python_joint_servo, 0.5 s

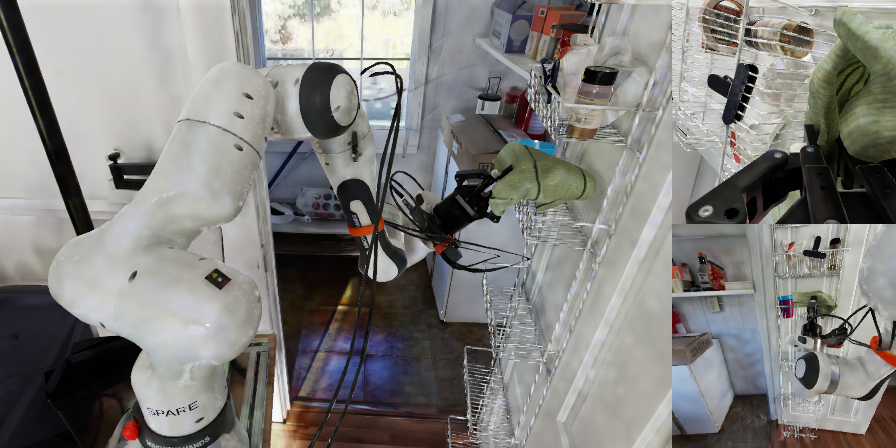R joints 64 51 -15 -108 -115 58 63, 562 333 324, 59 -26 77, 66 -39 -64, 13. Camera 179 -369 669, 6 84 -54, 100 -7 1
arm.servo_j([1.114, 0.889, -0.265, -1.887, -2.007, 1.014, 1.094])
arm.gripper.move(0.013)

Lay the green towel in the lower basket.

arm.servo_j([1.115, 0.875, -0.265, -1.902, -2.009, 1.018, 1.091])
arm.gripper.move(0.001)
